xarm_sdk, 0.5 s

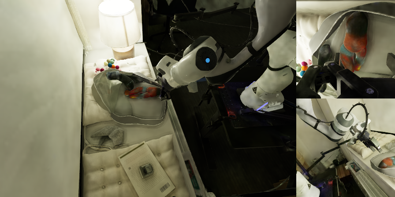R 560 -6 172, 33 -36 -88, -7 91 -40, 78. Camera 632 432 756, -3 -55 -84, -100 5 0
arm.set_servo_cartesian([560.4, -6.1, 172.3, -155.5, 16.0, -168.7])
arm.set_gripper_position(752)

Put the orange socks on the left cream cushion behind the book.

arm.set_servo_cartesian([546.2, -11.1, 177.8, -156.3, 17.6, -174.2])
